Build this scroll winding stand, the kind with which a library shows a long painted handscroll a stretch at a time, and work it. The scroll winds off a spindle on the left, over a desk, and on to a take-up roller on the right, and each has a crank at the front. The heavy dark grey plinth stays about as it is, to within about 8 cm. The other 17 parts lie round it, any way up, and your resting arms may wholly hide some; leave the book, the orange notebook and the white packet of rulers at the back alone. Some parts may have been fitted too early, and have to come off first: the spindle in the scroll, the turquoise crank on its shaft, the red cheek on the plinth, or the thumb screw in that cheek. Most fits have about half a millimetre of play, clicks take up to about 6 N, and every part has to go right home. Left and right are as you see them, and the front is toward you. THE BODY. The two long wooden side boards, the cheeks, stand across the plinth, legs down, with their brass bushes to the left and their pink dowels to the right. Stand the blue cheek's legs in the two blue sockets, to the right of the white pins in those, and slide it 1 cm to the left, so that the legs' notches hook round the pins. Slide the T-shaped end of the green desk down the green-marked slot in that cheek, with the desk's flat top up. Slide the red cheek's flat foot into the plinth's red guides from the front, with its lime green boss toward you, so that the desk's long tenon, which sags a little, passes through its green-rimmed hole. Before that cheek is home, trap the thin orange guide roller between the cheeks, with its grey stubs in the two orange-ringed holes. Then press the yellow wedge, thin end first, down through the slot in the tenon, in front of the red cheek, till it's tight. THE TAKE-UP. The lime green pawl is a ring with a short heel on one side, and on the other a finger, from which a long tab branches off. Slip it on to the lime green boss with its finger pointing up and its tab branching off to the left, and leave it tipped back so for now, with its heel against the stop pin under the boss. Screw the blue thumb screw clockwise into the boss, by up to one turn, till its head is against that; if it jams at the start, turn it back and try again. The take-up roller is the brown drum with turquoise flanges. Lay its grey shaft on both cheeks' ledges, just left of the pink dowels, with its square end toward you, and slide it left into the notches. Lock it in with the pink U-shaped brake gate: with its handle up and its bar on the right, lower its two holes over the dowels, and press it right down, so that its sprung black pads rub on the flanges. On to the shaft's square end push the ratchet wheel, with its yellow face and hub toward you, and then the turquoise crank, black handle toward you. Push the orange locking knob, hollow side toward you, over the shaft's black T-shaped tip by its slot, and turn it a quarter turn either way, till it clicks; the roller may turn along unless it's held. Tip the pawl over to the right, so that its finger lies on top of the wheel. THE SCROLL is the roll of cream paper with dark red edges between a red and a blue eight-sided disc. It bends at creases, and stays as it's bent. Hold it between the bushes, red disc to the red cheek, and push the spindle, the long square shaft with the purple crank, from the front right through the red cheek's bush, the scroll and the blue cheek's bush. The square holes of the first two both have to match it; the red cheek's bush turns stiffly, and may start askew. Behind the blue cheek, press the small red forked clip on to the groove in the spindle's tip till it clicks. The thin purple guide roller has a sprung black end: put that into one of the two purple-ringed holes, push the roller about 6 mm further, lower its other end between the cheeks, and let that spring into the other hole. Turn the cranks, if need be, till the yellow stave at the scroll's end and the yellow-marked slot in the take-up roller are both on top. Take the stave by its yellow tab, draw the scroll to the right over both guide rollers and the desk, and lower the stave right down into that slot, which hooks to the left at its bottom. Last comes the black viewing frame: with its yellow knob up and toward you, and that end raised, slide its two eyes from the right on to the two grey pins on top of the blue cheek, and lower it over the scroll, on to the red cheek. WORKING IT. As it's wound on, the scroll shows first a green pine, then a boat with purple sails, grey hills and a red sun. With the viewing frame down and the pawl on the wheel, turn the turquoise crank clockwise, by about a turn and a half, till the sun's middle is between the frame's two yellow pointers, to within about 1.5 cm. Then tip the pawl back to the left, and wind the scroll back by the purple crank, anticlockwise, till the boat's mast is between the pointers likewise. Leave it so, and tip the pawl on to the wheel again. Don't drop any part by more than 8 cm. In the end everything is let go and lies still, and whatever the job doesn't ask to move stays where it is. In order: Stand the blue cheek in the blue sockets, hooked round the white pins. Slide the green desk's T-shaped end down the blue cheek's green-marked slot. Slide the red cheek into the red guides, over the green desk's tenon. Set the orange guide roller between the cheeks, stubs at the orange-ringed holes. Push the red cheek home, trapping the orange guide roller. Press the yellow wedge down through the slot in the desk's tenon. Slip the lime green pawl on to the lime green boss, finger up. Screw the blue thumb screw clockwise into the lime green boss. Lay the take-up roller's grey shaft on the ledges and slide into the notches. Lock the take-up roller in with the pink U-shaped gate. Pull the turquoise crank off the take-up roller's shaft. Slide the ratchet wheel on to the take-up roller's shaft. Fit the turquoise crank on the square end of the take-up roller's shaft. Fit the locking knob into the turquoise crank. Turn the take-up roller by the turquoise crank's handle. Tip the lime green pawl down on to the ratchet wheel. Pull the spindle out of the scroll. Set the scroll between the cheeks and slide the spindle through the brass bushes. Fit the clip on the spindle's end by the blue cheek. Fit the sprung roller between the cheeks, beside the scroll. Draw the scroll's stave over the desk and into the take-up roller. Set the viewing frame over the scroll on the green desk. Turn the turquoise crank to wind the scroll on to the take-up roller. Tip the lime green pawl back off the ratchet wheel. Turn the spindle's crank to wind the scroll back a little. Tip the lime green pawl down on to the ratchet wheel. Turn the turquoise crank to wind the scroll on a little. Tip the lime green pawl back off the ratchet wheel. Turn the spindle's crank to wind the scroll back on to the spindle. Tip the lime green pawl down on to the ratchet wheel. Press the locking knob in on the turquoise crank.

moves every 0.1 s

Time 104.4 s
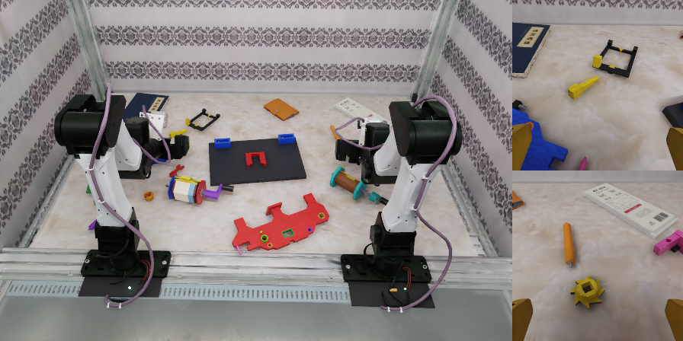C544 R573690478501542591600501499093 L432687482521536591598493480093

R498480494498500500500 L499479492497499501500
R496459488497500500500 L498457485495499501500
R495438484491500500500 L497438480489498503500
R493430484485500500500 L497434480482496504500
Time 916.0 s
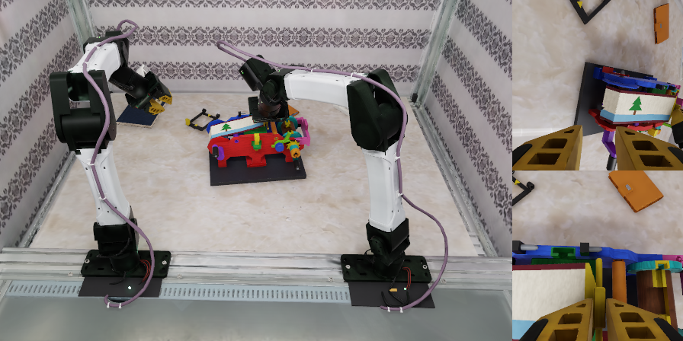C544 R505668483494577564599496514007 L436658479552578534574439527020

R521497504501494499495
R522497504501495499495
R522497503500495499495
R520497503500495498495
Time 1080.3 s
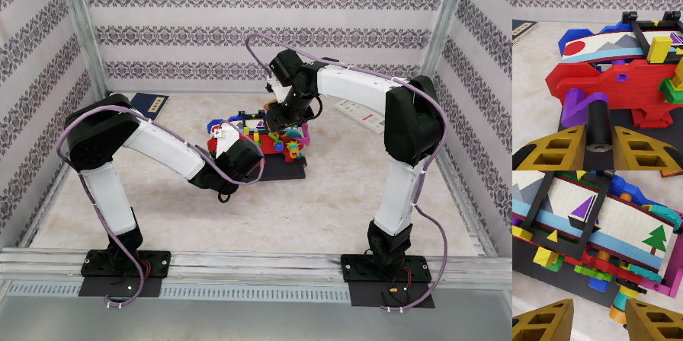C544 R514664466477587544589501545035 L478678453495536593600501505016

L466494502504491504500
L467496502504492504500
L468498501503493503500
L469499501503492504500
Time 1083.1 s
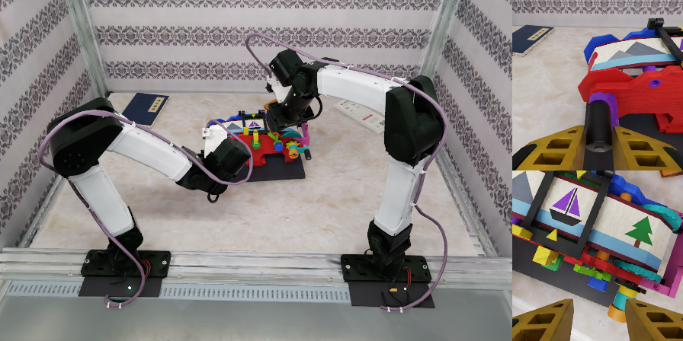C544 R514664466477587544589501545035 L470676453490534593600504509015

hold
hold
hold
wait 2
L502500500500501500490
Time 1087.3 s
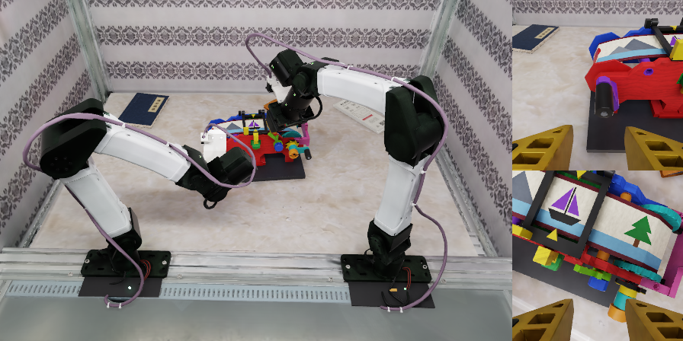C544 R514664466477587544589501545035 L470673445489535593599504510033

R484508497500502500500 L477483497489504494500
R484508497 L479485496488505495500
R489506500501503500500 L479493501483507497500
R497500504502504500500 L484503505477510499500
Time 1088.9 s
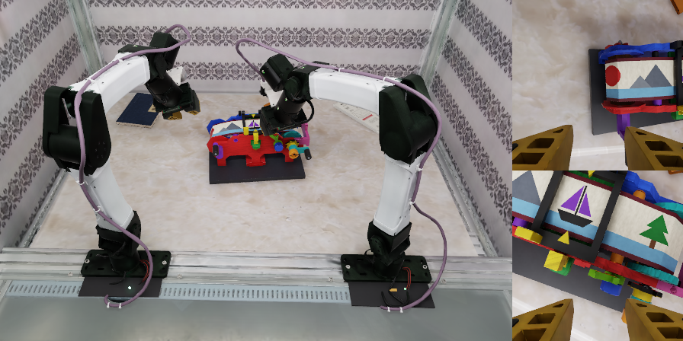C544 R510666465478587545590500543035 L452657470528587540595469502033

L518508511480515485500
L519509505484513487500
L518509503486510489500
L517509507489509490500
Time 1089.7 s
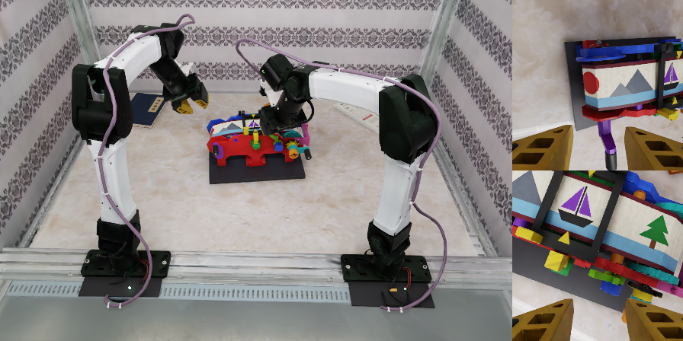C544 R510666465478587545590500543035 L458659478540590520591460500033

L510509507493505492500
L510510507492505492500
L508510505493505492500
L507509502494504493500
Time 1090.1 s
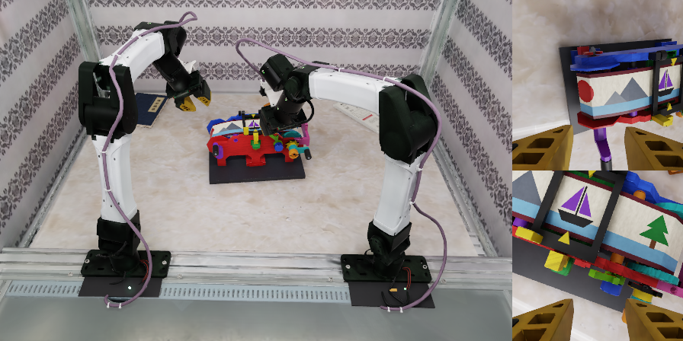C544 R510666465478587545590500543035 L459659481541589518591458499033

L505509498495504493500
L505507499496504493500
L506507500496504493500
L505508500496503493500
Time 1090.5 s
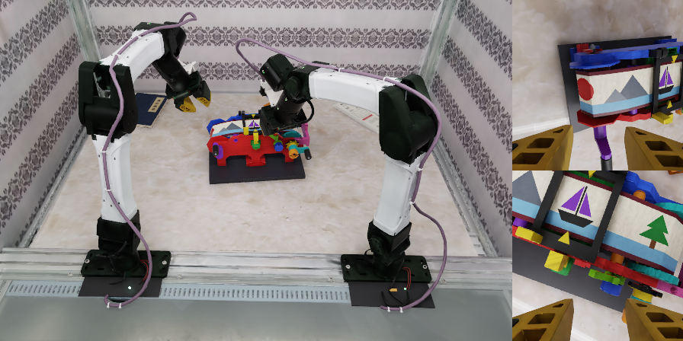C544 R510666465478587545590500543035 L459660480543589516590457499033

L505507500496503494500
L505504500498502495500
L505502499499502497500
L503500499
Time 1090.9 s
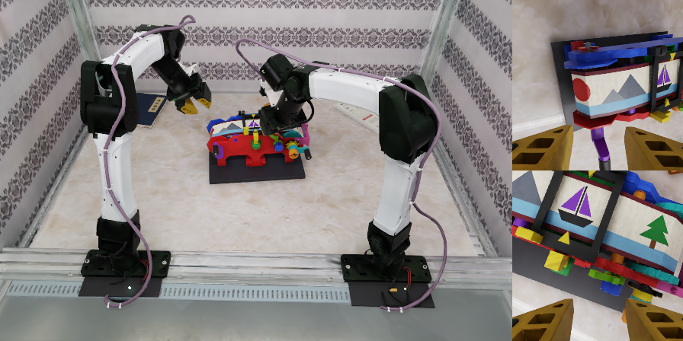C544 R510666465478587545590500543035 L460661480547587513588453498033

hold
hold
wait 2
R497506504501499501500
R495510508
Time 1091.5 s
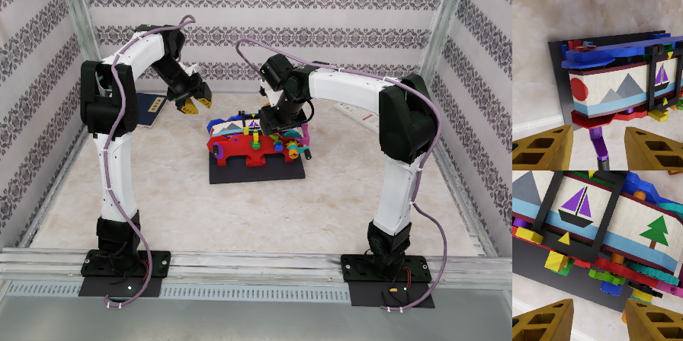C544 R510666465478586545590501543035 L461661480547587513588452498033

R493513510501499502500
R494517509
R496518508
R498518507
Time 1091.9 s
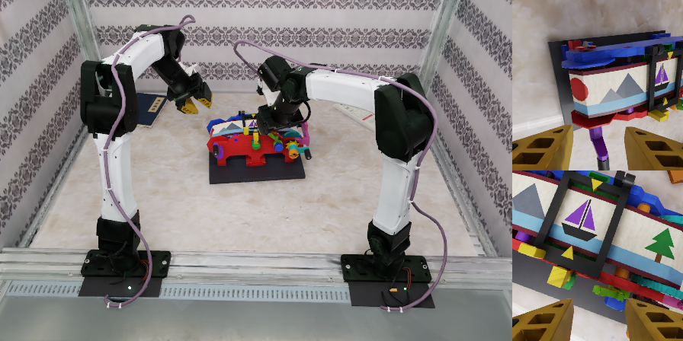C544 R507667468476585547590501543035 L461661480547587513588452498033

R499519506
R500519504
R502520501498499498500
R504521498496499497500
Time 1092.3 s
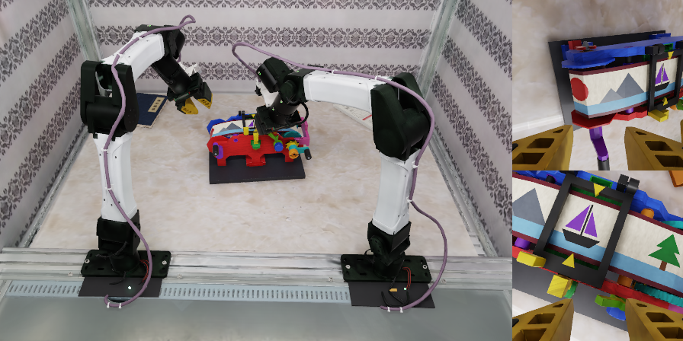C544 R506668469476585548590501543035 L461661480547587513588452498033

R505520498496499497500
R504518498496499498500
R504517497497499498500
R504516497497499498500
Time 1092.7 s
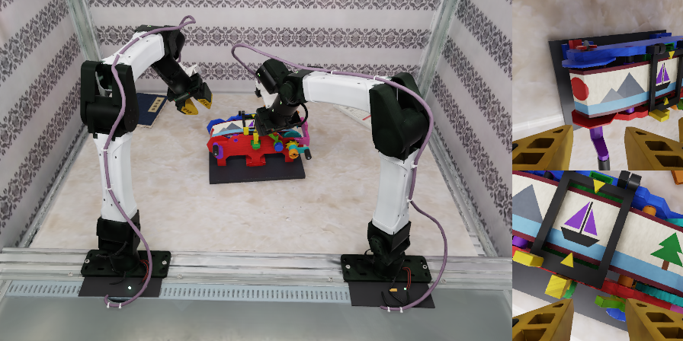C544 R506669469476585547590501543035 L460661480547587513588453498033

R504516498497499498500
R504515498497499498500
R503513498497499499500
R503508500
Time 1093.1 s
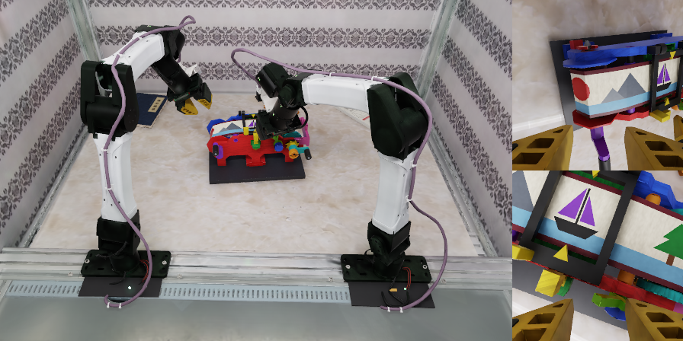C544 R507673468478586545590500543035 L460662480547587513588453498033

R501504500
R500500501
hold
hold
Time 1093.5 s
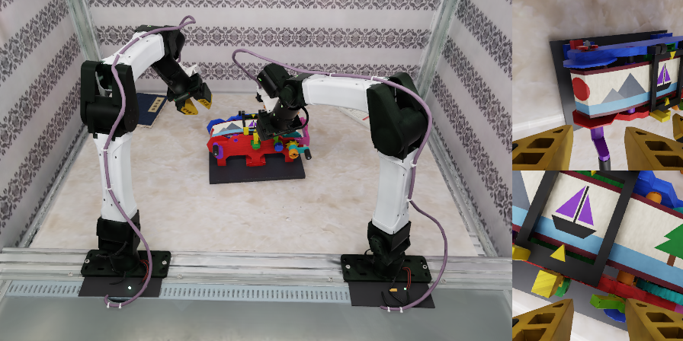C544 R507673468477587545590501544035 L460662480547587513588453498033

hold
R506499500500498500500
R511498500501496500500
R515498499501496501500
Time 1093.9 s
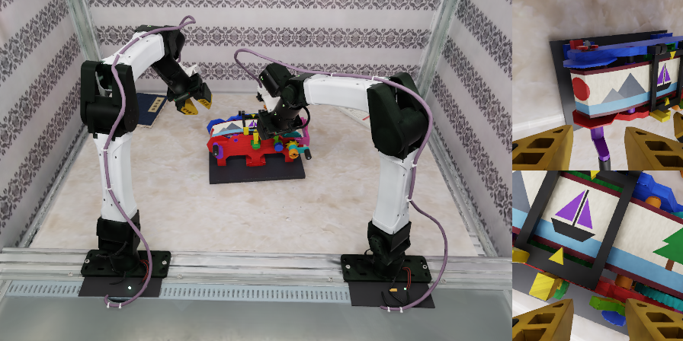C544 R508673469475586545589502546035 L460662480547587513588453498033

R518498497
R519498496
R517497496
R514494495
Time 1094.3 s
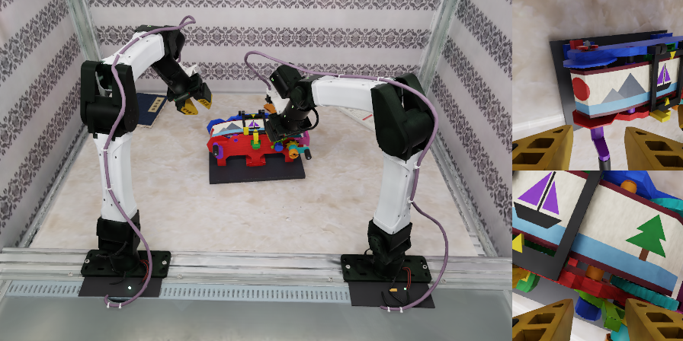C544 R515676470477587544589501546035 L460662480547587513588453498033

R513490496502498502500
R512486498503498503500
R512484499504499503500
R513484500504500503500
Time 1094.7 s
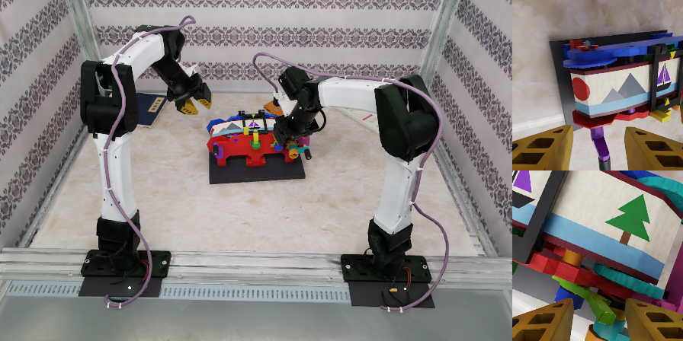C544 R519677470477588542589501546035 L460662480547587513588453498033

R515487500504502502500
R515488493500502499500
R514489487497502497500
R509478483497501498500
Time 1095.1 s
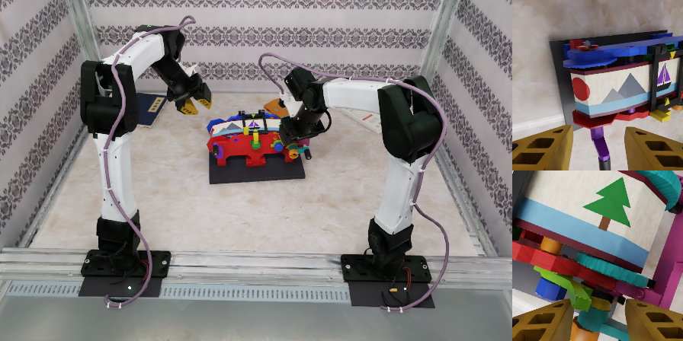C544 R523679469479589540590501544035 L460662480547587513588453498033

R507466481
R502456490504501502500
R498451500509501504500
R498462501508501504500
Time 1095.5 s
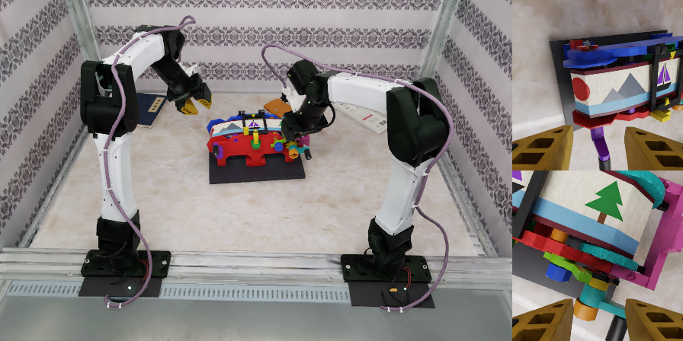C544 R524672467479589541590501544035 L460662480547587513588453498033

R499473499505501502500
R499480497503501502500
R499480497503501502500
R499480497503501502500
R499480497503501501500
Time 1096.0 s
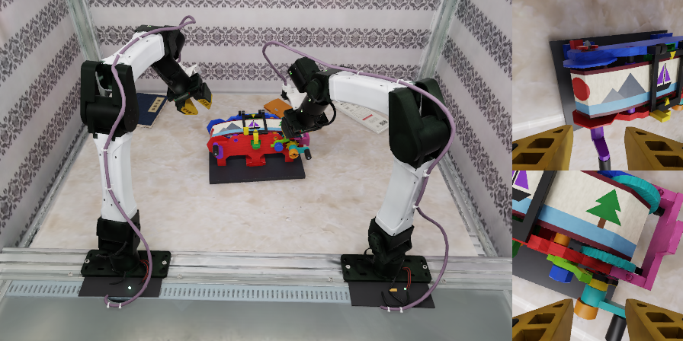C544 R524670467478588542590501544035 L460662480547587513588453498033

R499482497503501501500
R500487498
R502495499
R502501500
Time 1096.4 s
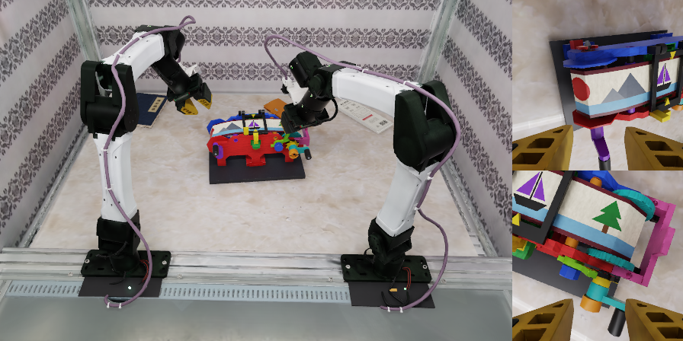C544 R523666466477586544590501544035 L460662480547587513588453498033

R502502501
R501501502
R500501502
hold
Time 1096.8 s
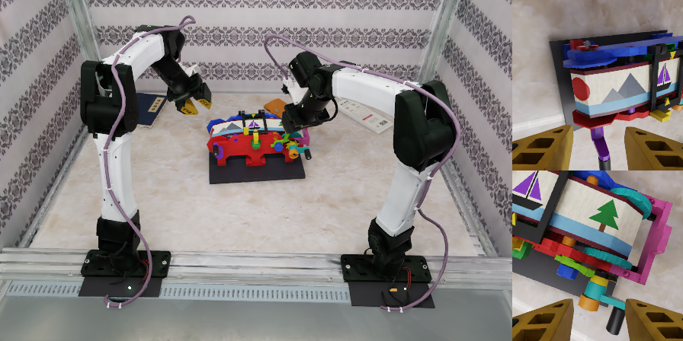C544 R524665466478587545590501544035 L460662480547587513588453498033

R499502501
R499502501
R499502501
R499502501
R499502501
R499502501
R499502501
R499502501
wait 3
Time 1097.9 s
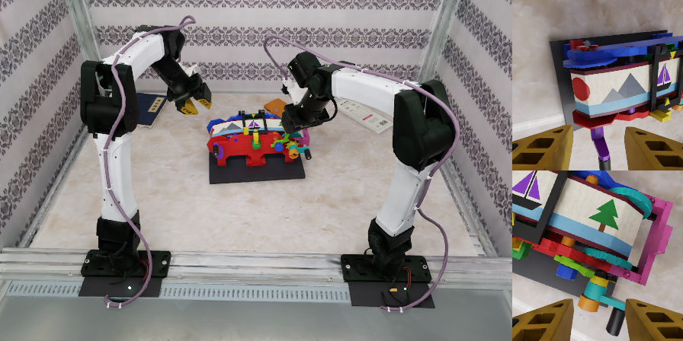C544 R524666467478587545590500543035 L460662480547587513588453498033

hold
hold
hold
R499498495503506504526
R498497491505512507526
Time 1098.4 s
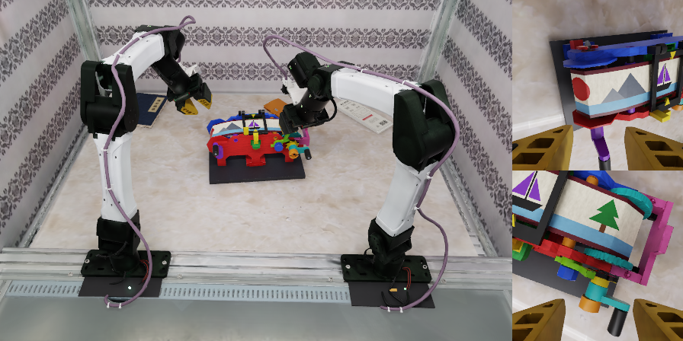C544 R523666466478586545591501542053 L460662480547587513588453498033

R499497486508517510514
R502494484510521511500
R503491487512523512500
R503492490512524513500
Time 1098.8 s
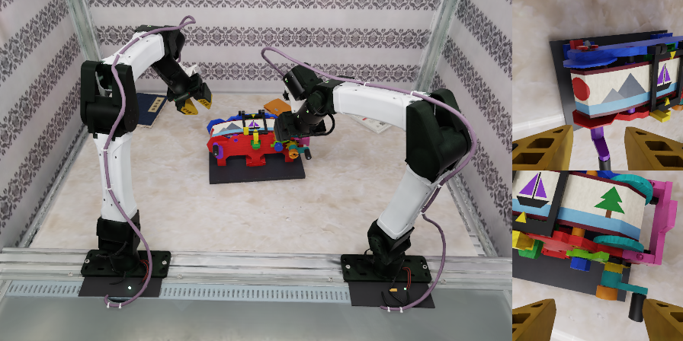C544 R521667460479581554596507528060 L460662480547587513588453498033

R504497491512525513500
R505500491512526513500
R505503491512526513500
R506504492513526514500
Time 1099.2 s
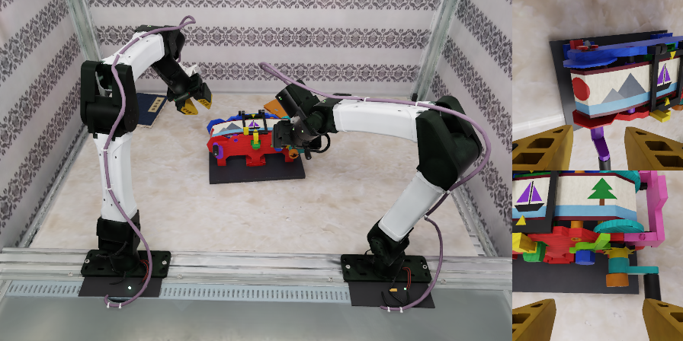C544 R520669455483575564599515509060 L460662480547587513588453498033

R507506492513527514500
R508508492514527514500
R508509493513526514500
R509509495513524513500
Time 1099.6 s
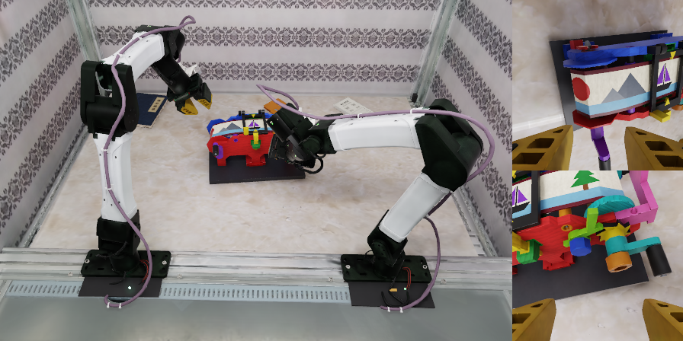C544 R519674451490568573596525491060 L460662480547587513588453498033

R510507497511522511500
R510507498510519509500
R510509498508516506500
R511512497506513504500
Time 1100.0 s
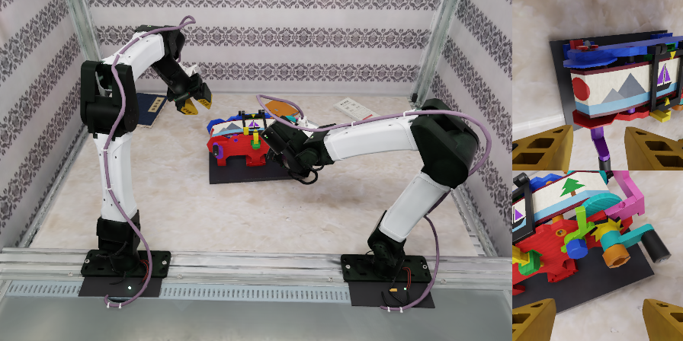C544 R519675449494561579591536479060 L460662480547587513588453498033

R511512497505512503500
R512512496505511502500
R511512496504511502500
R512511497504509500500
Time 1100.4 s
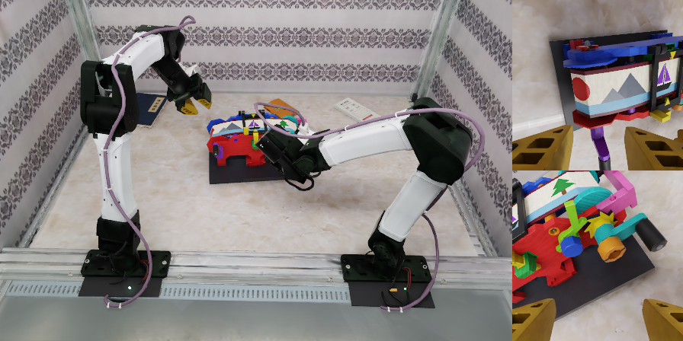C544 R519677448498558581587540473060 L460662480547587513588453498033

R512508498503507499500
R513507499502505498500
R513506499502503498500
R512506498501503497500
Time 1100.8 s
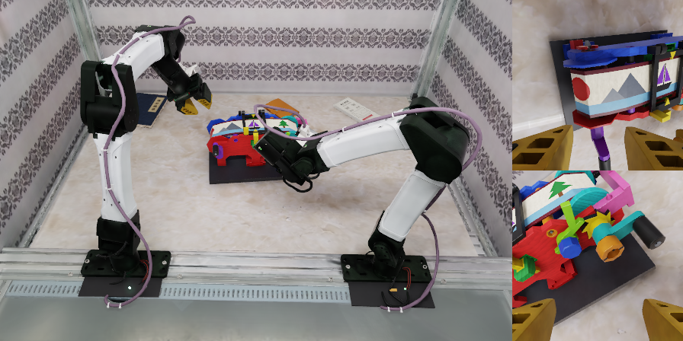C544 R519678448499557582586542471060 L460662480547587513588453498033

R512506498501502496500
R510503499501502497500
R508502499
R505500500
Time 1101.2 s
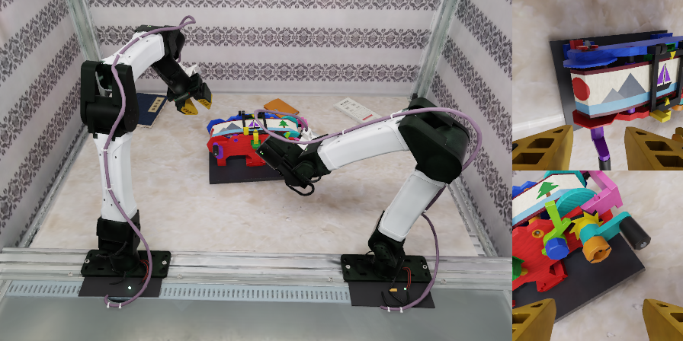C544 R521680448502557582587540470060 L460662480547587513588453498033

R502499500
R501498500
hold
hold
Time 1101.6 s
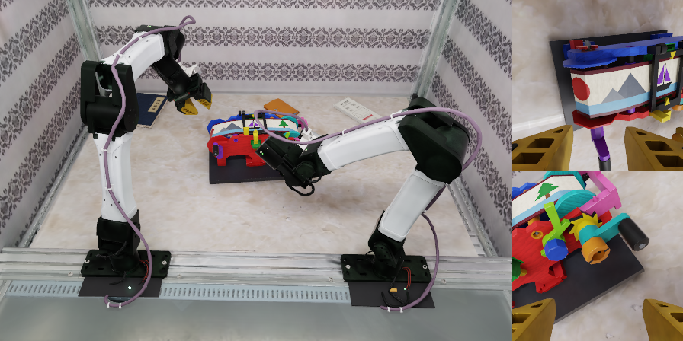C544 R521680448503556583587540470060 L460662480547587513588453498033

R504490505496494496519
R507481510493489491519
R508480514489484486510
R502483515487479484500
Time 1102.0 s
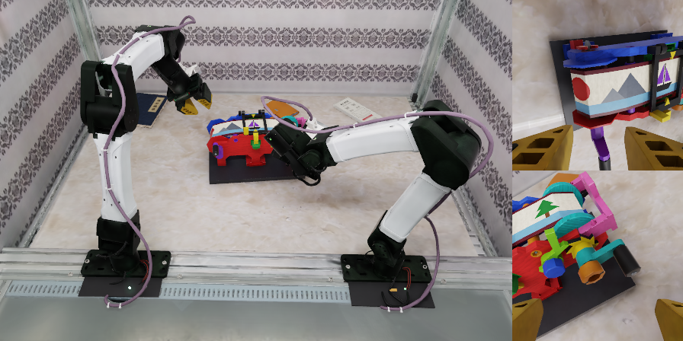C544 R526674452503559581590533472078 L460662480547587513588453498033

R498493513485475483500
R498501510483473482500
R498505510483473482500
R495506511484473484500
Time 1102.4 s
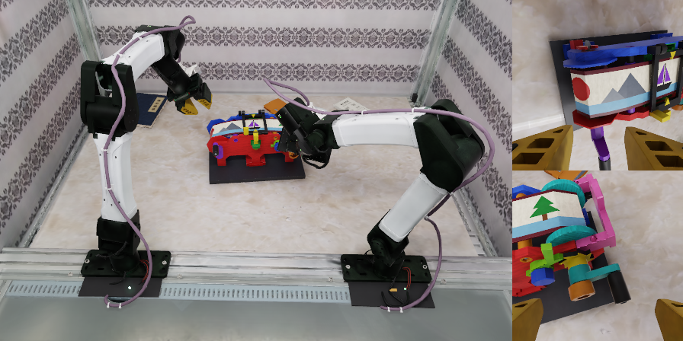C544 R529673457501568573598515485078 L460662480547587513588453498033

R492508507487478488500
R491513504489481490500
R490514502490484493500
R491512504492486495500
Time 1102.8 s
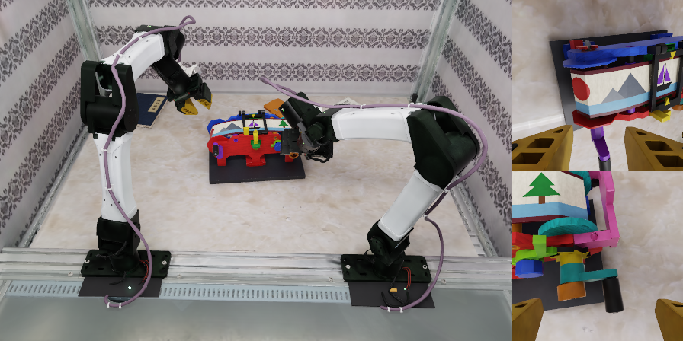C544 R530676459500574567600503497078 L460662480547587513588453498033

R491510506493488496500
R490508506494489497500
R490508507494489497500
R490508507494490498500
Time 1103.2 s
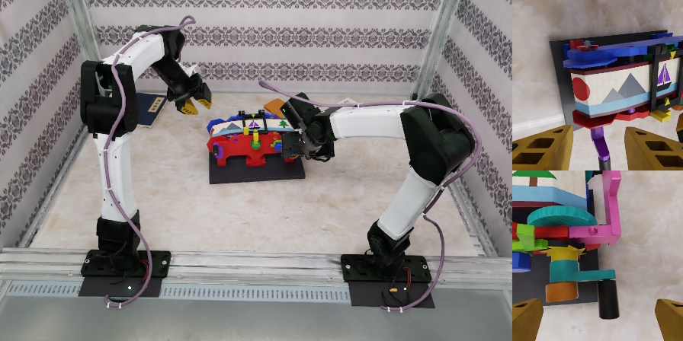C544 R531679460500577564600497503078 L460662480547587513588453498033

R489505506495491499500
R488502505497493501500
R487500504497494502500
R488499504498495502500
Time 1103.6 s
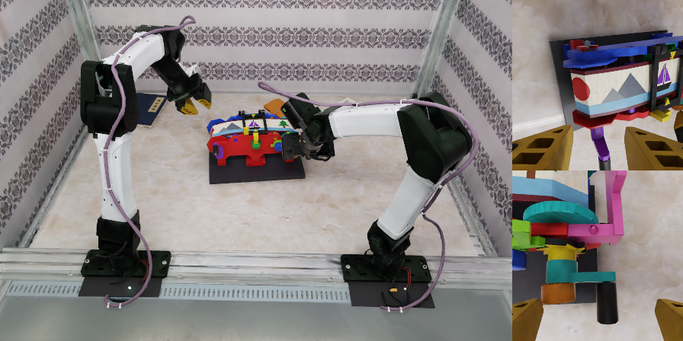C544 R531680460500578562600495506078 L460662480547587513588453498033

R488499504498495503500
R488500504498495503500
R490500503498496502500
R493500502499498502500
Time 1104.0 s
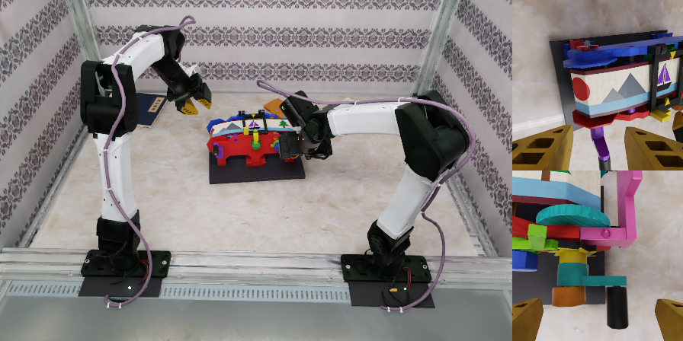C544 R529680461497579561599497510078 L460662480547587513588453498033

R496499502
hold
hold
hold
